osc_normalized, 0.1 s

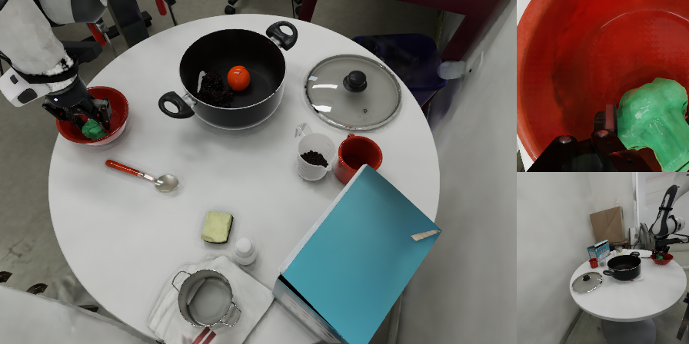R 477 -270 36, 0 0 -100, 64 77 0, 52. Camera 1065 -239 674, -36 28 -89, 61 79 0

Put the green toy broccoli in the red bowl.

[-0.001, -0.002, 0.001, 0.000, 0.000, 0.000, 0.72]
